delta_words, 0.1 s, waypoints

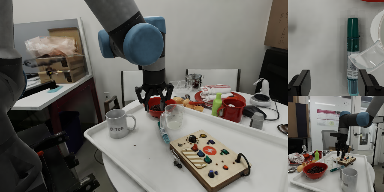R 20 270 526, -2 99 11, 99 1 13, 46. Camera 406, -3 39 92, 100 8 0

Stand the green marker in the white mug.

R right 42 down 4 near 21 tipaway 1 close 1
